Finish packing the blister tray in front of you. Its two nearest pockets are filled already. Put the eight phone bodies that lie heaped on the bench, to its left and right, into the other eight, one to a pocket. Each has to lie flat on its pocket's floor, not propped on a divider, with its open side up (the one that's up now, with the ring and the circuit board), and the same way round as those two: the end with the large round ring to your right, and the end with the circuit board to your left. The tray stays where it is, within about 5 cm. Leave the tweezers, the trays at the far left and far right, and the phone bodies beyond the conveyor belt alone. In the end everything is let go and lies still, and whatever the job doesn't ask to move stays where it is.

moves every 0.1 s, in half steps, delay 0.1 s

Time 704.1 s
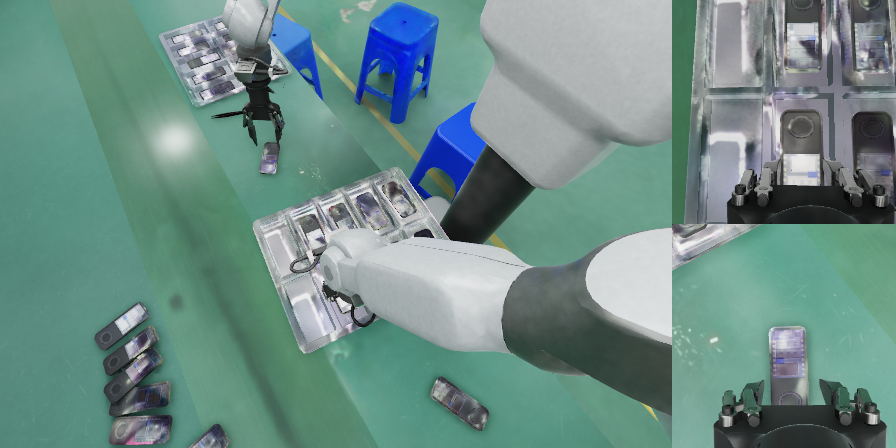C562 R451679405498598479400499505061e494530456 L503683306490598519590501544047e552543252

R504540493 L501514498
R506532499 L503512499
R502522501 L503512499
R502518501 L503512499
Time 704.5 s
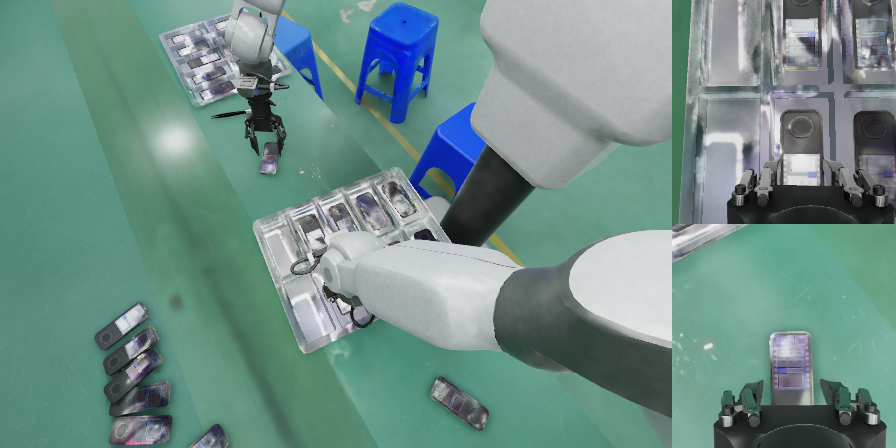C562 R452687403499598479400500505062e489533450 L503686306490598519590500543047e551545252

R500510500 L501508498
R500504500 L501504498
hold
hold
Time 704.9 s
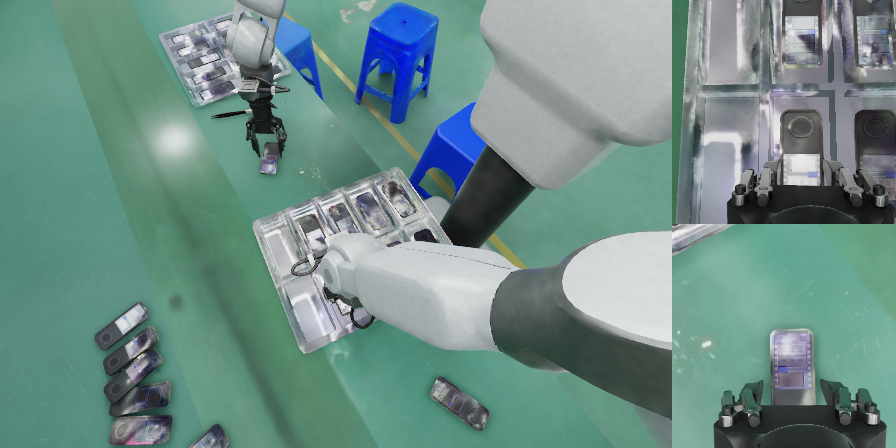C562 R452688403499598479400500505062e488533449 L504687305490598519590500543047e551546252

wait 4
R500504500500498500475 L500500500500500500514
R500506500500498500475 L500500500500500500508
R500504500500500500481 L500500500500500500506
R498500499500500500491
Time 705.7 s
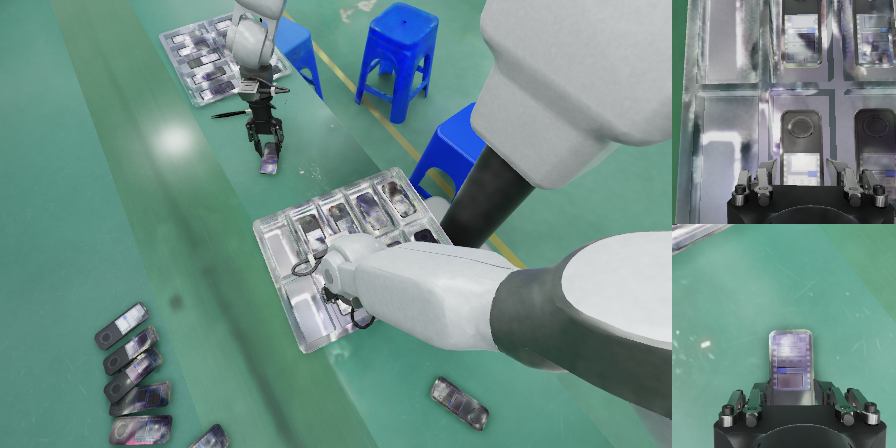C562 R452688403500598479400500504046e488534449 L504687305490598519590501543055e551546252

R500500500499500502491
R500500500499500502491
R498488499 L500474500500504500500
R498476499 L501448498500508500500
R499460494500498500490 L509436487500530500500
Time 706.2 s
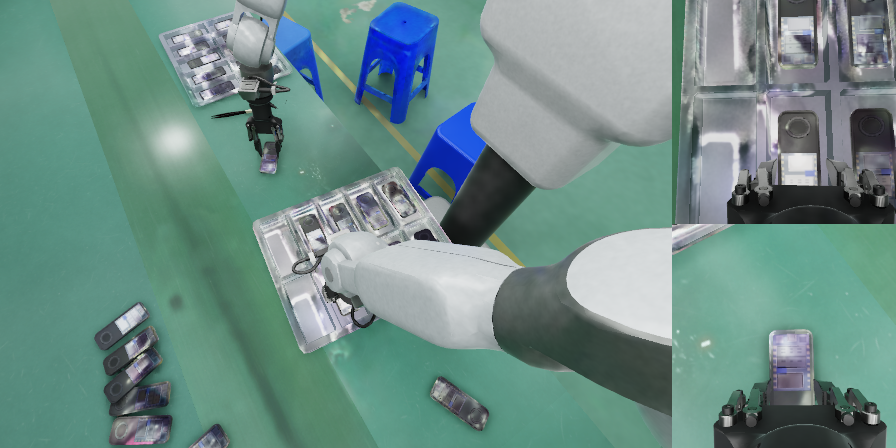C562 R452687404499598480400500504046e489532450 L504682306491598519591500540055e551542252

R501452488 L520442477500552500500
R502450468497492501490 L532458463498558499500
R508452452497488501490 L540468457498558499500e526468476
R512464436499488502490 L545480451498556499500e534484467
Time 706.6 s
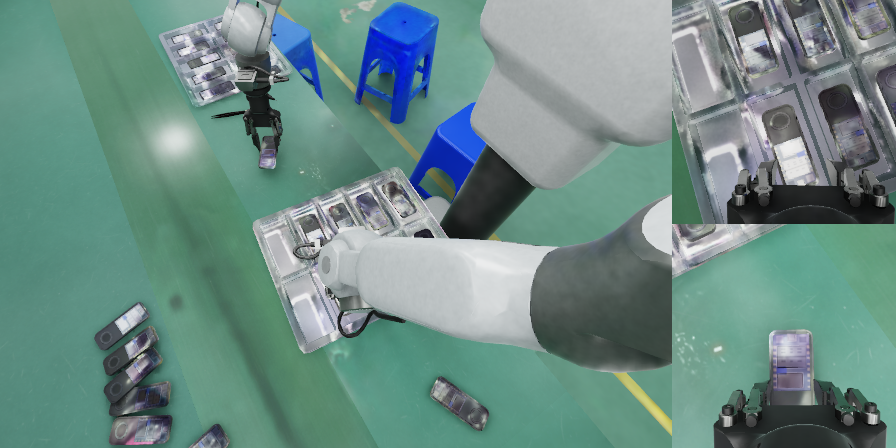C562 R453678400500598480400500499046e491529452 L510673299500598520600500499055e553531252

R514474425499486502490 L543486457502554501500
R516486422498486499490 L546490456500556500500
R517494425499486497490e473502461 L550494449498556499500
R520500427501484498490e473506458 L548496450498556499500e527492477
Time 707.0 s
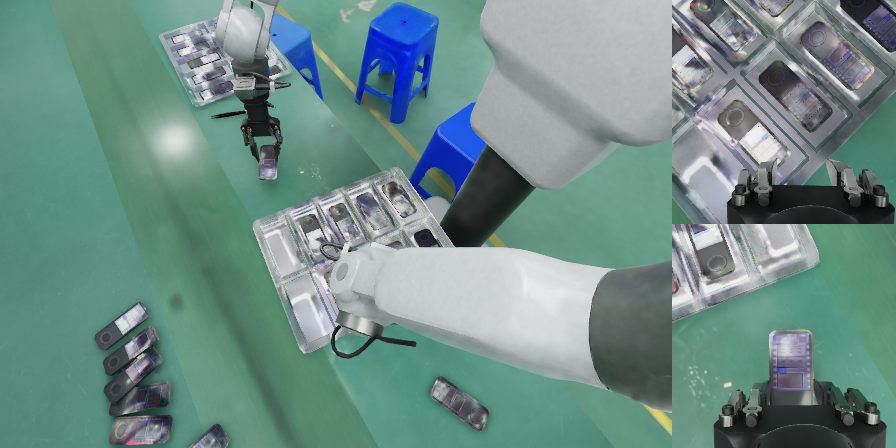C562 R455675385502598479400500491046e487526446 L520672291508598520591501458055e557527248

R522502423500484500490 L546496449498556499500e532498471
R522502423500486500490 L545496458501556498500
R521502425500486500490 L548496457501558498500
R521502425500486500490 L545494451500556500500
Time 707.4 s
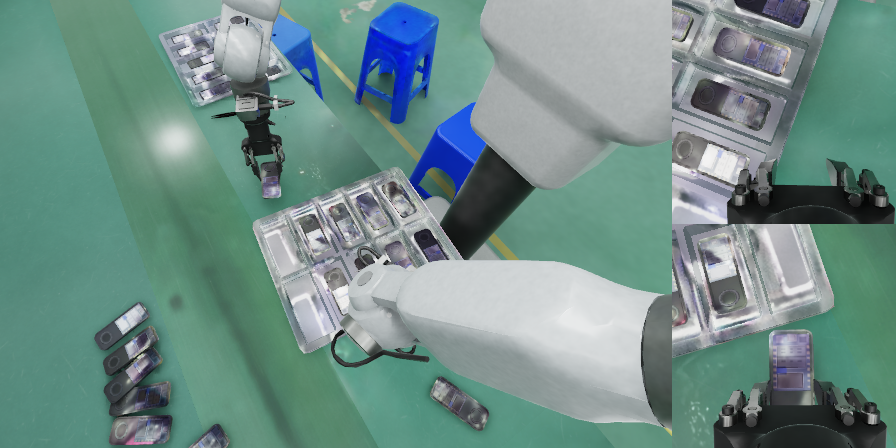C562 R458675371503598479402499482046e482527436 L529671281516598514564500423055e561525244

R521502425501486498490 L547496452500556500500e529490478
R521502425501484498490 L547496454500556500500e532492478
R518504426500484500490 L547496459502554501500
R518506426500486500490e482514445 L545498458500556500500
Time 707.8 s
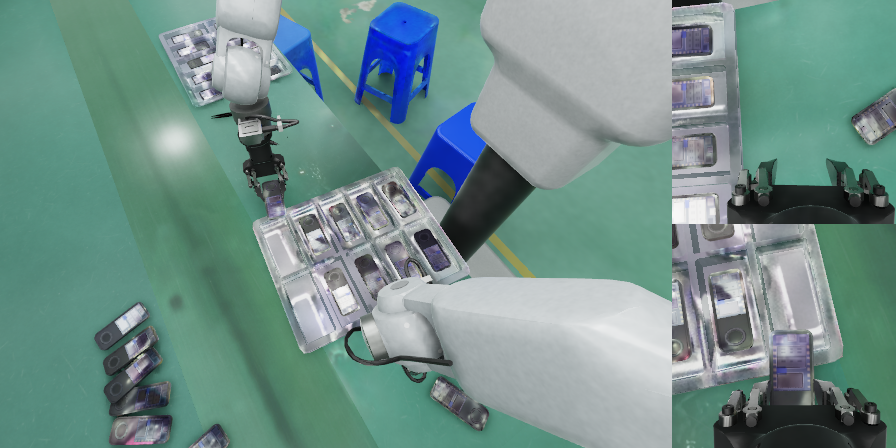C562 R462675356506598480404500472046e478528424 L538671271520598506526501403055e566523241

R517506427500486500490 L547500454500556500500
R517508427500486500490 L548502457500556500500
R517512432500486500490 L549502456500554500500e497470512
R515518441500488500490 L547508459501556498500e479466524
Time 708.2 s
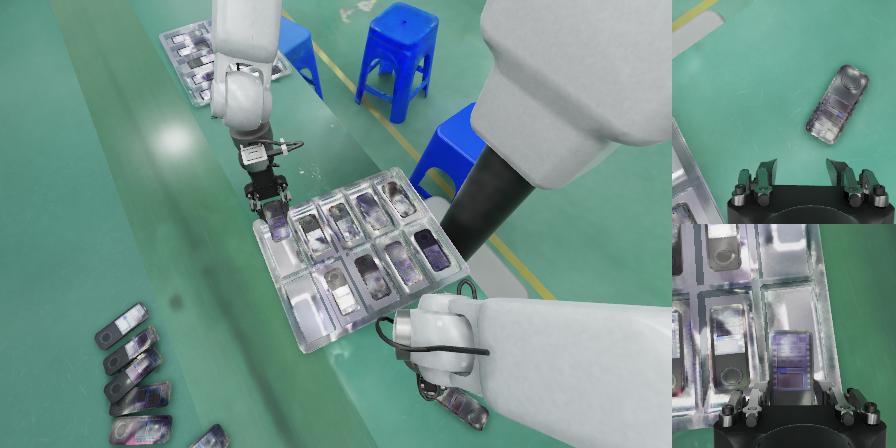C562 R465677342507598480407500463046e475531413 L548672262520598498484501401055e569521240

R513522451500490500490 L547512452498558499500
R512524464501492498490 L542520458498552499500
R510522471501494498490 L539524466500550500500e481502514
R505514482 L521516483500528500500e481500514
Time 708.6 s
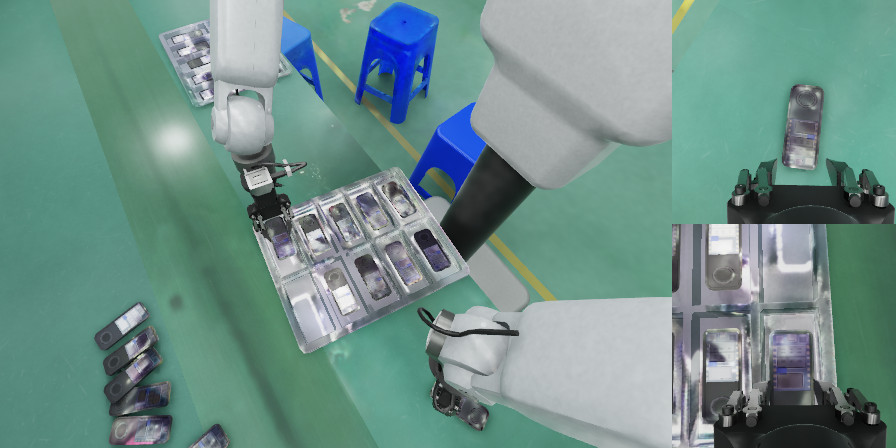C562 R467681334509598481409500459046e474534405 L555676252516598489445500416055e567518243

R503504492 L515506496499506497500
hold
hold
hold
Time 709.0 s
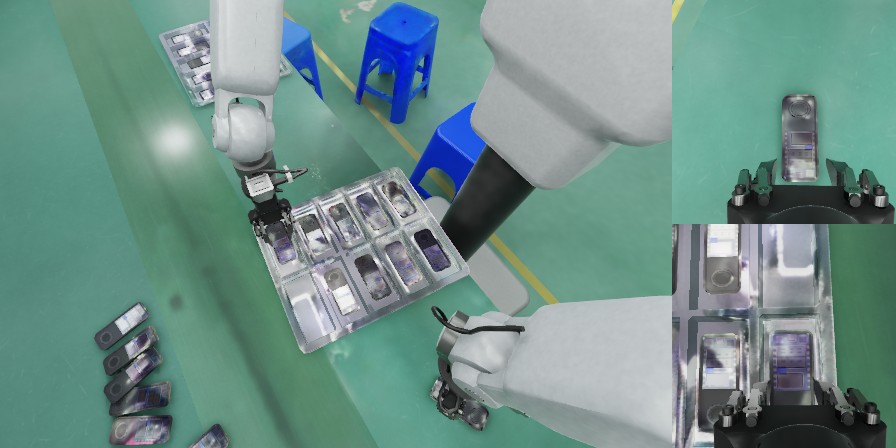C562 R467682333509598481409500458046e473535403 L557677252517598488443500418055e565519243

hold
R501508498 L514512490500500500509
R502516497 L530524479500500500509
R503520499 L534534477500498500507
R503518499 L523540484
R500514500 L508534491
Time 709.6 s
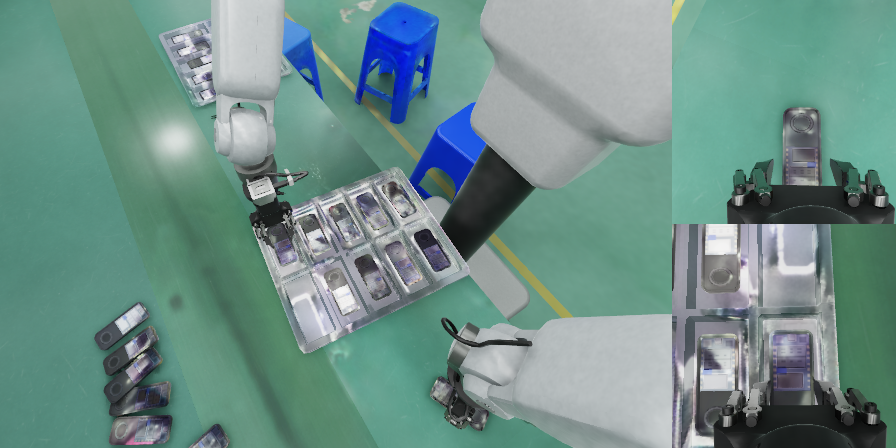C562 R467684333509598481409500458046e473536402 L562682249518598488443500418063e566522242

R501512498 L503528495
R500510500 L498520496
R502510501 L498518499
R500508500 L496510499
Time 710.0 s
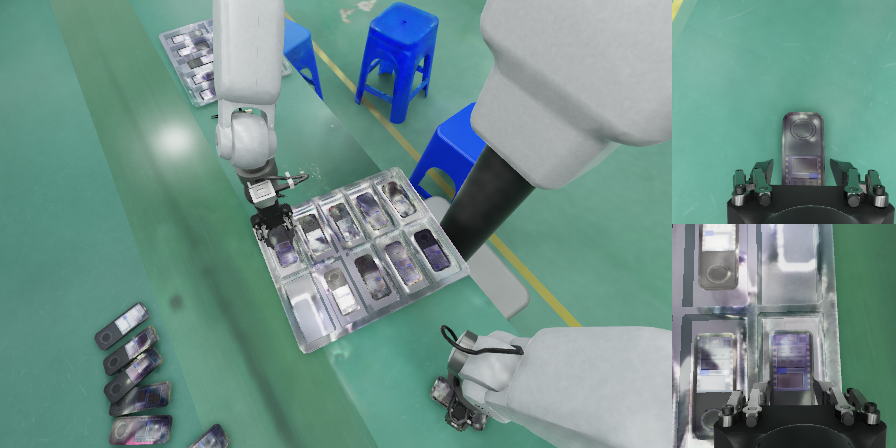C562 R467687333509598481409501458046e473538401 L563687248518598488444501417063e565527241

L496504499
L493500500
L494500501
hold
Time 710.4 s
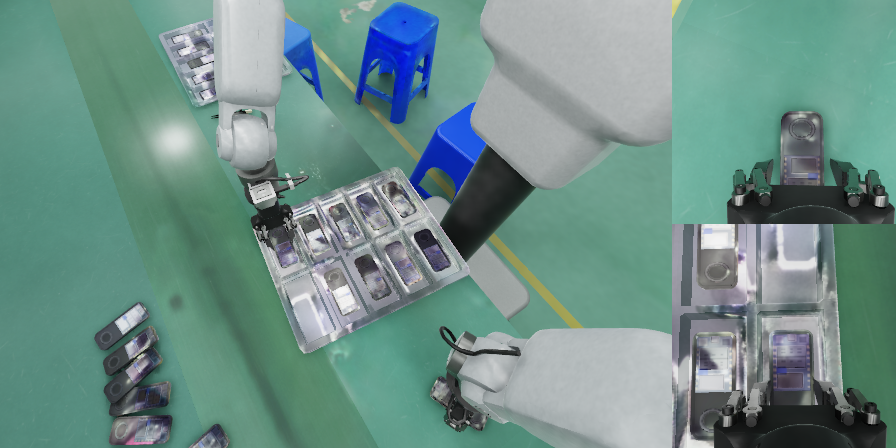C562 R467687333509598481409501458046e473539401 L563688248518598488444500417063e565528241

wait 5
R500500500500500500514 L500502500500500500474
R500500500500500500508 L498504499500500500474
R500500500500500500505 L500504500500500500482
L500502500500500500492
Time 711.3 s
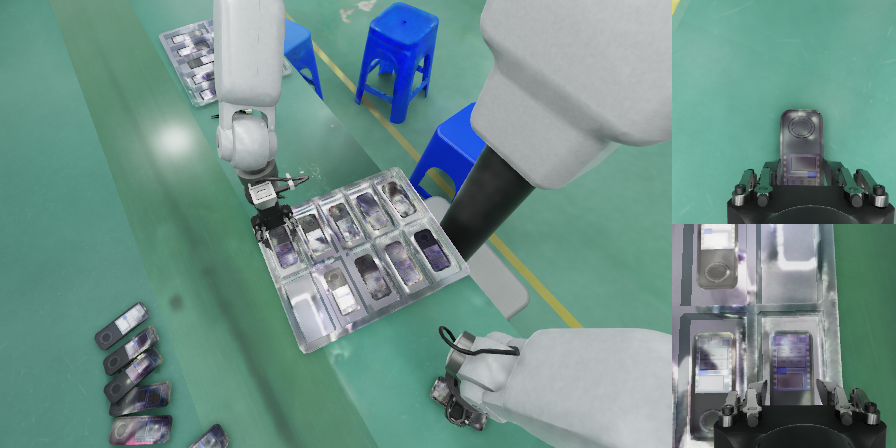C562 R467687333509598481409500458054e473538401 L562688248518598488443500418047e565527241

L500502500500500500492
L500502500500500500492
R500490500 L498476499500496500490
R500480500 L497448501500490500490
R500468500 L481436511500468500490
R499464502 L467440524500448500490
